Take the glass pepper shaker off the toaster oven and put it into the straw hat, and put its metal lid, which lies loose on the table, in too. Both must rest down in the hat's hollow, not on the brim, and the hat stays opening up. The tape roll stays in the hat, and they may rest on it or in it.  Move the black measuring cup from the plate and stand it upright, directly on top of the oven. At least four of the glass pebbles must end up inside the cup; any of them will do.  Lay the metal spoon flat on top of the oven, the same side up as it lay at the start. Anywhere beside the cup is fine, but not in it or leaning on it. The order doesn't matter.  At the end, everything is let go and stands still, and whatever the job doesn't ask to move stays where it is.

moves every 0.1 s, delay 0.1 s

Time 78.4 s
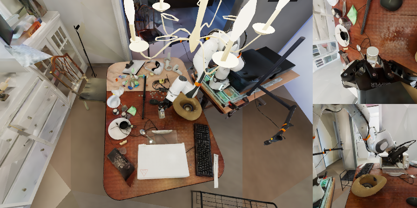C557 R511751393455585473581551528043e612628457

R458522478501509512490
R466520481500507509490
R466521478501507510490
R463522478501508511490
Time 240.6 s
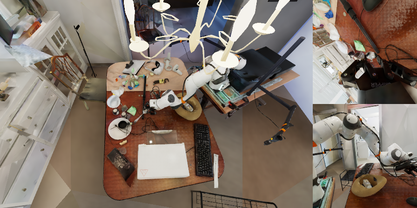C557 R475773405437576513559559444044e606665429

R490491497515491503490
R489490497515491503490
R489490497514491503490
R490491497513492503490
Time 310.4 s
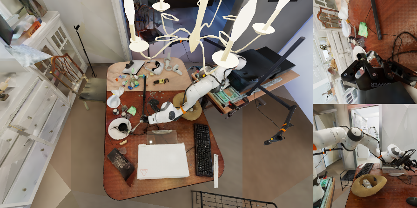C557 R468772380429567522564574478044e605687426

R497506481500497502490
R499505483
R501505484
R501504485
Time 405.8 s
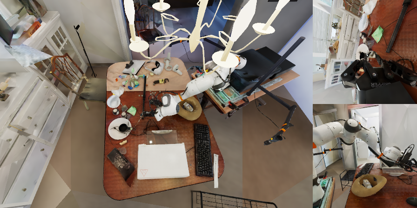C557 R469766389416553511554580527043e608673425

R499504500
R500504499
R500503499
hold
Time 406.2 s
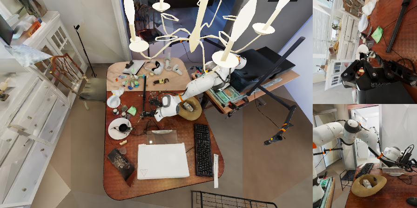C557 R469766389416553512554580526043e608674425

hold
hold
hold
hold
R500499503
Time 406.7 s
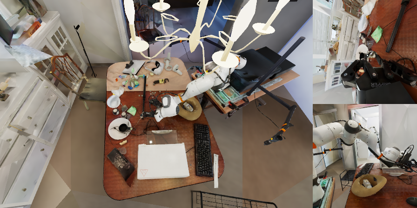C557 R468767389416553513554580525043e608675424

R501499506
R501499508
R502499510
R502498511499500500490
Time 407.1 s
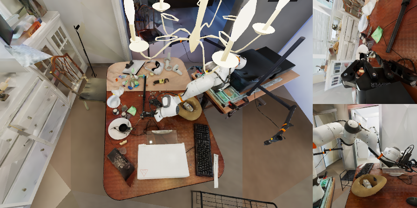C557 R468767389416552513554580526043e608675424

R504497510
R504497507
R505498504
R506498503
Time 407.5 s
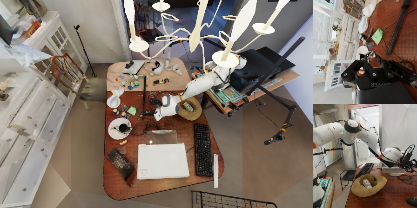C557 R467766391416552513554580526043e608674424

R506499502
R506499503
R506499503
R505499503
R504498502
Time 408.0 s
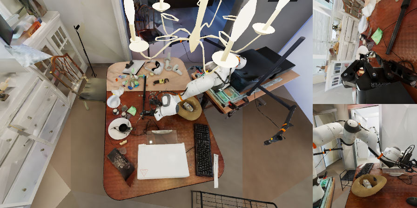C557 R468766392416552513554581525043e609674424

R503498501
R502497500
R501497500
R500498500
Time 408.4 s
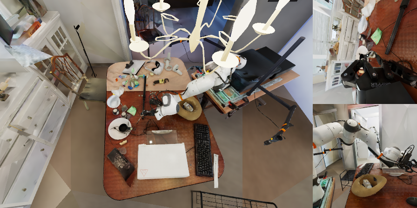C557 R469766392416552512554581525043e610674424

hold
hold
hold
hold
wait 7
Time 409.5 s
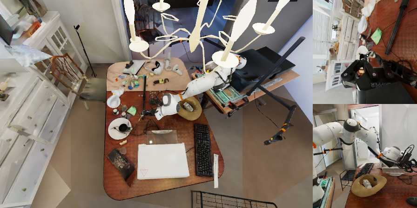C557 R469766392416553512554580525043e610673424

R499500497
R499501494
R499501492
R498500490
R497499489
R495498489
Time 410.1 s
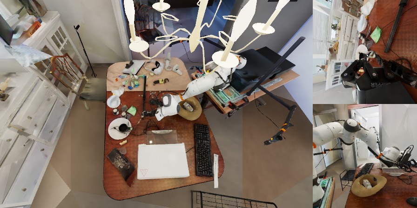C557 R470767390416553511554580525043e610673424

R495498489501501502490
R494499490
R494500490
R494501489
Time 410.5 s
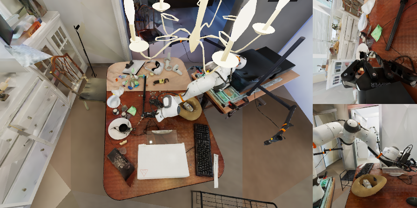C557 R470766387416553511554581524043e610673424

R493502489
R492503489
R492504489
R491505489500501502490
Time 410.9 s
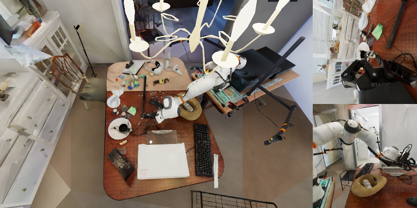C557 R470765384416552512553581524043e609674424

R491505489
R491506489
R491507489
R490507488
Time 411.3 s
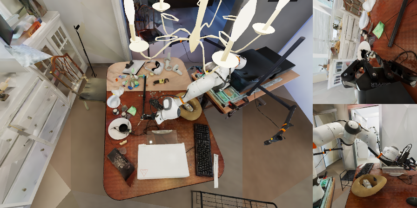C557 R469765381415552511553582523043e609675424

R490507488
R490507488
R490508489
R490508489
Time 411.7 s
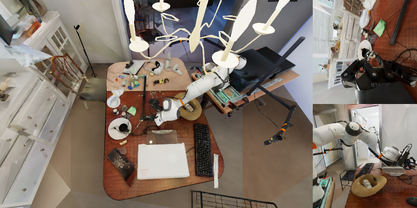C557 R468765378415551511553582523043e607678425

R489509489501500502490
R489509489
R491509491
R492510491
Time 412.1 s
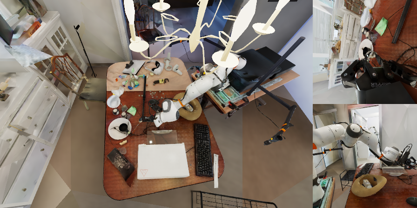C557 R466765376414550511552582523043e606681426

R492509491
R493509492
R493509492
R493509491
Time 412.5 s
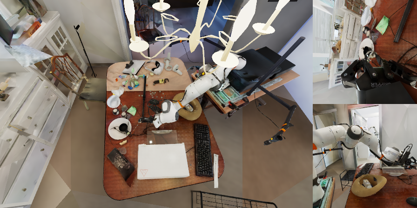C557 R465765374414550511551583523043e604683427

R494509492
R496510494
R497510496
R498510497
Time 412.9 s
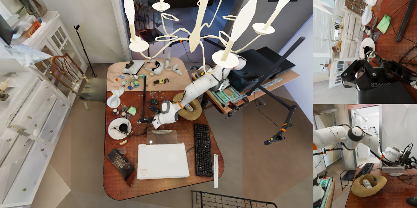C557 R463765373414550511551583523043e603686428

R499510497
R500510497
R500509497
R500506497
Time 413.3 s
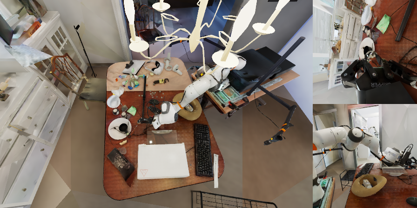C557 R463767373414550512551582524043e603687429

R499502499
R498498500
R498497501
R499497501
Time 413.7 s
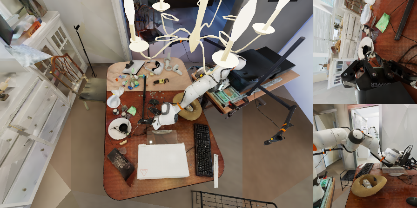C557 R463768372414550512551582524043e603690429

R500498501
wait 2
R505499504
R510498507
R510499507
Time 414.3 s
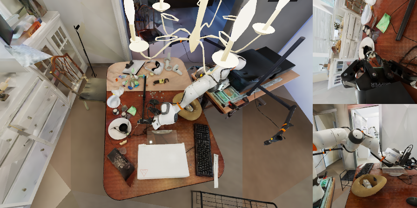C557 R462768373414549512551583524043e603690429

R513499508
R515497509
R515496510
R513496509
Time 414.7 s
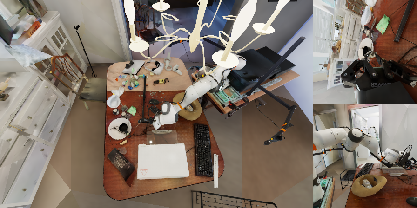C557 R464768374414549512550583525043e604688427

R514496509
R514496509
R515496509
R515497509
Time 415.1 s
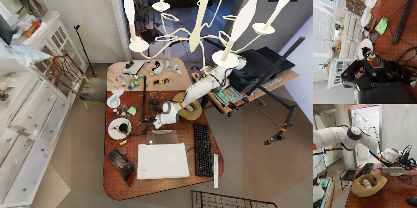C557 R466768375414549513550583525043e606685425

R514497508
R512497506
R510498505
R509498504
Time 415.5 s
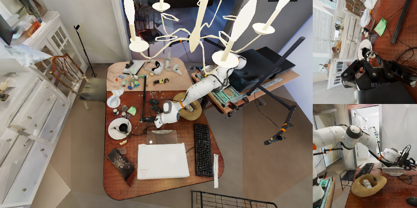C557 R467767377414549513550583525043e608683424

R508498503
R508497503
R507498504
R505500505
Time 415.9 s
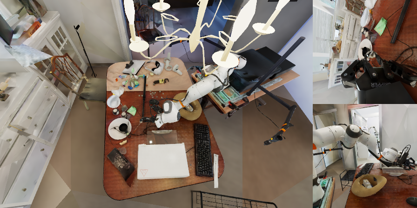C557 R468767376414549512550583524043e608681424

R504502505
R502503504
R500503502
hold
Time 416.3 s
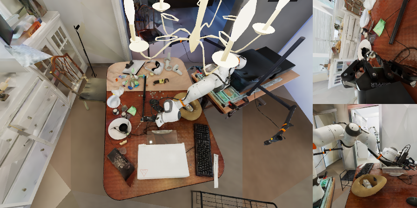C557 R470767378414550512551582524043e609679423

R498500499
R498500498
R498500498
R498500498
R498500498
R498500498
R498500498
R498500498
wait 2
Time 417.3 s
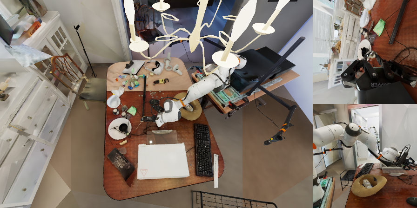C557 R470767377414550512551583524043e609679423

R499502501
R499502501
R499502501
R499502500
hold
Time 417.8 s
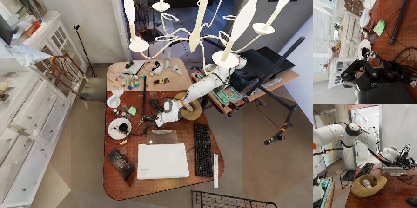C557 R469766378414550512551583524043e609679423

hold
hold
hold
hold
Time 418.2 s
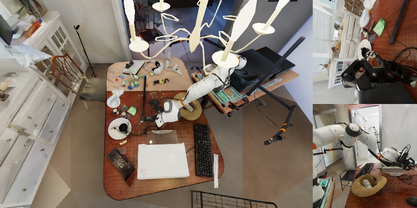C557 R469767377414550512551583524043e609680423

R501499501497502499490
R503499502494504498490
R505499502490507496490
R507499503486510495490
R508497503484512494490
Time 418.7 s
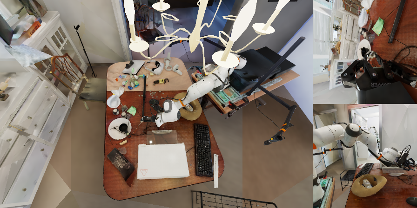C557 R469768377415551512553583519043e608679424

R509495504484513494490
R511496506484513494490
R512497507484513494490
R514499508484513493490
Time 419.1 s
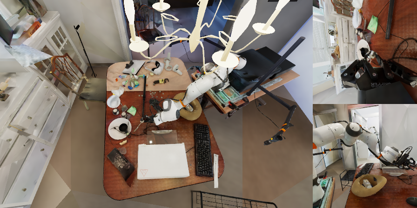C557 R470767377419557511557582499043e607677426

R516501508484514493490
R516502508484513492490
R517502508484513492490
R517504508483512492490
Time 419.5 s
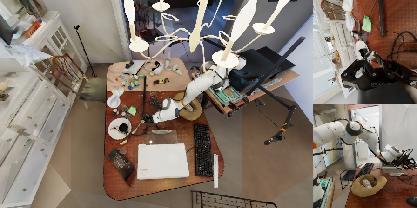C557 R471768377422562511560578482043e606675427

R518505508482510492490
R517507507481509492490
R517508506480508491490
R516508506480508491490
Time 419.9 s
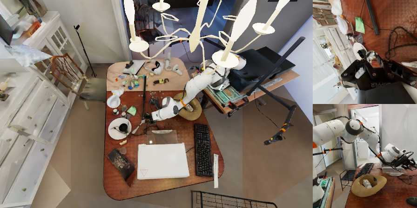C557 R473770378427568507562570465043e604673429

R515508505479508491490
R515508504479508492490
R515509503480507492490
R516509503480507492490
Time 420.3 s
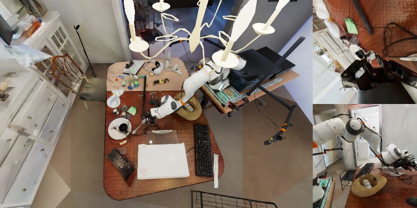C557 R473772378431573497563558448043e601672433

R516509502480507491490
R515509503480508491490
R515508503480508491490
R515508502480508492490
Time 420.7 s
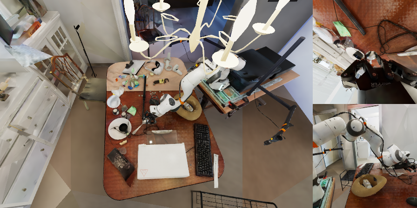C557 R474776378436576487563542435043e597672437

R515509502480507492490
R515510502480507492490
R515511502481507492490
R514508502486506494490
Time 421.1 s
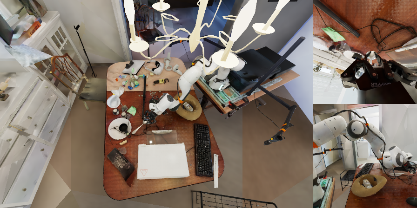C557 R475778378439576476561524424043e594672443

R514510501486506494490
R514512499485506493490
R514512499488504494490
R512512501489504495490
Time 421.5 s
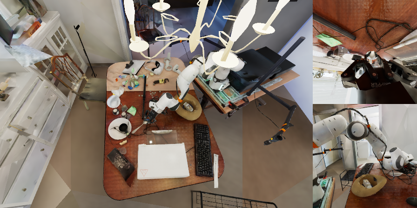C557 R476779378442574467557509418043e590673448

R512512501489504495490
R513511500492503496490
R513510499495502497490
R512509499497501498490
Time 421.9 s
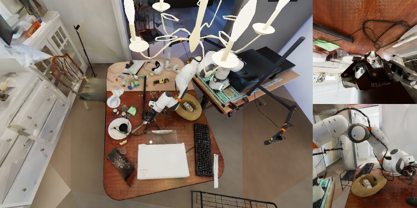C557 R476780379443573463555501416043e588675451

R512508498
R512507498
R512507499
R510507500
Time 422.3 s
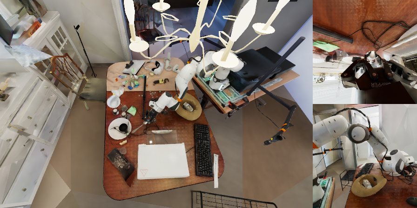C557 R477780378443573462555500416043e588675451

R508505500
R505502500
R502499500
R500498501
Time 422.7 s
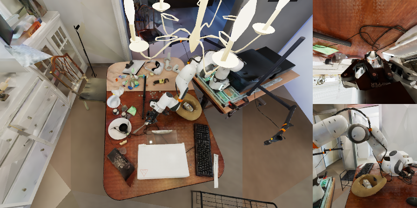C557 R479782378444573461554498416043e588675451

R499498502
R499498502
R499498502
R500498501
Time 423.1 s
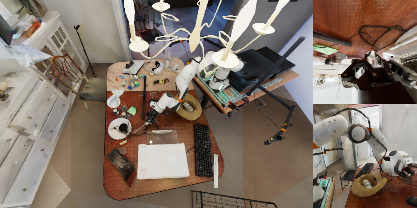C557 R479782378443573462554498416043e589675451

R500498500
hold
hold
hold
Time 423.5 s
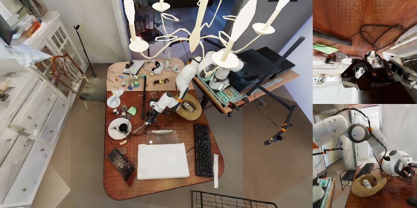C557 R479782378443573462554498416043e589675451

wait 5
R497504499501501499490
R494509498502502498490
R491512497502502498490
R489512494502502498490
R488510492
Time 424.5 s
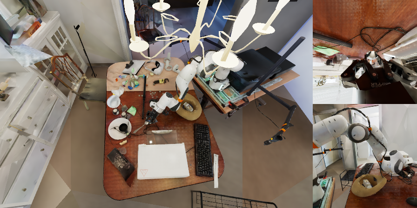C557 R479783379445575465553499415043e589675451

R488511491
R487512490
R487513491
R487513490
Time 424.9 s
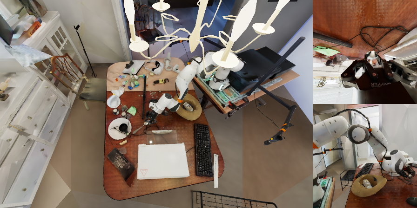C557 R478785378445577466552500415043e589677450

R486513491
R487511492
R488508494
R489507495
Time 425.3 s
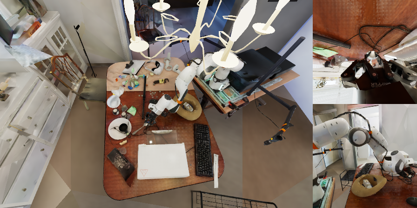C557 R477786376445577466552500415043e588680450

R490506497
R491505497
R491505497
R491504497
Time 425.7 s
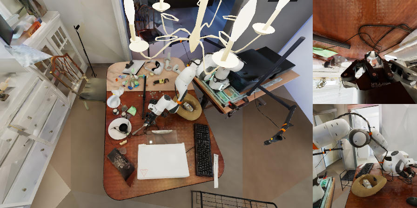C557 R476787376445577466552499414043e588682450

R492501498
R493498498
R495496498
R498495498
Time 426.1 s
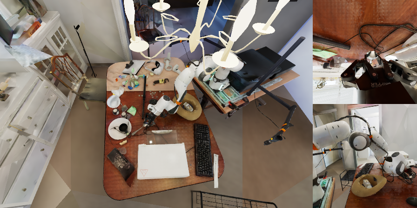C557 R474789376445576465552499415043e588685451

R500497499
R502499500
R503500501
R503500501
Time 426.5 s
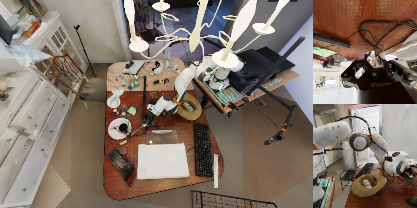C557 R474788375444575465552499415043e588686451

R503500501
R503500501
R503500501
R503500501
R502500501
R502499501
R501499501
R501498500
R501498500
R500498500
